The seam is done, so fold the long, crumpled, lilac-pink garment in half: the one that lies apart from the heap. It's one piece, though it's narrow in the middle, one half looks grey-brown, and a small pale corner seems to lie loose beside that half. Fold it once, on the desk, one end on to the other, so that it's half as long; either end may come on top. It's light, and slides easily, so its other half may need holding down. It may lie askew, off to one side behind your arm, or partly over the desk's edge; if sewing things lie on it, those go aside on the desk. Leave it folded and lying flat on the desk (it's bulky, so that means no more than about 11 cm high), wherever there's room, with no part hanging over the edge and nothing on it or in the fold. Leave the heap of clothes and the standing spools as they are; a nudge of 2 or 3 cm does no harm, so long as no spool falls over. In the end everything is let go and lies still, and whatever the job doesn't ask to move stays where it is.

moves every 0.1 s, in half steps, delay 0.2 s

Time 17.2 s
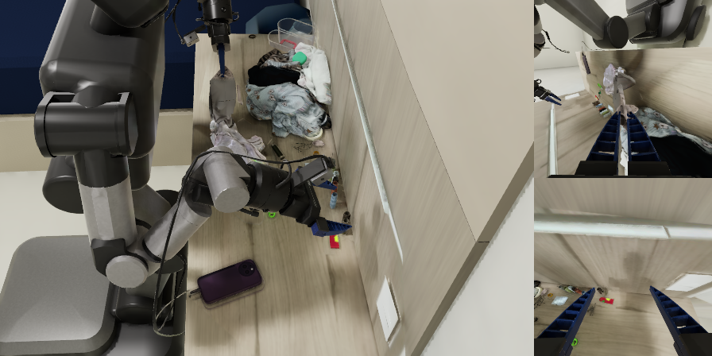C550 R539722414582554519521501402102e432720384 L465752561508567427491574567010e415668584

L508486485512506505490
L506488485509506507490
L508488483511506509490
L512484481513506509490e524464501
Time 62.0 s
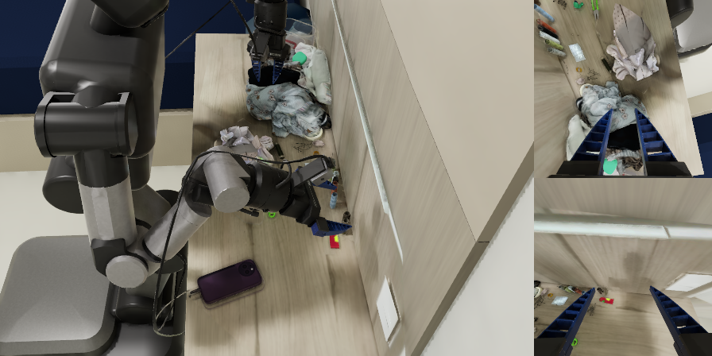C550 R539722414582554519521501402102e432720384 L498743544494597476403500523039e445649580

done
